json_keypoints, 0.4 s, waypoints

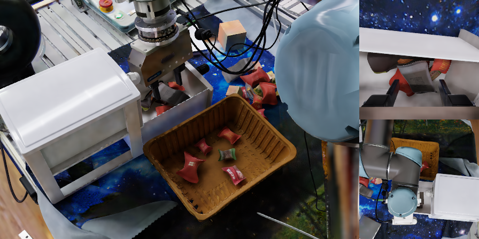R 596 32 62, -23 -1 -97, 1 -100 1, 62. Camera 123 411 724, 46 -40 -79, -65 -76 1
{"arm": {"points": [622.9, 33.1, 179.3, 595.0, 73.3, 62.2, 596.0, -9.1, 62.7]}}

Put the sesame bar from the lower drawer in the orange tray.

{"arm": {"points": [618.4, 31.6, 160.3, 590.1, 72.3, 43.4, 590.7, -10.3, 43.7]}}
